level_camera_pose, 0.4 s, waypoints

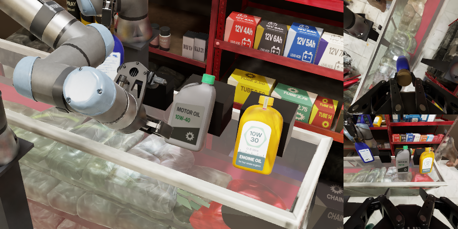R -32 665 814, 29 74 60, 90 0 -44, 87. L -175 677 1297, -12 99 -11, 2 11 99, 43. Camera 894, 2 61 79, 100 -3 0
R492666453529574560590500456087 L456669574488599489502511599043

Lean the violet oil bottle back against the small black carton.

L460667569482597481442506581003
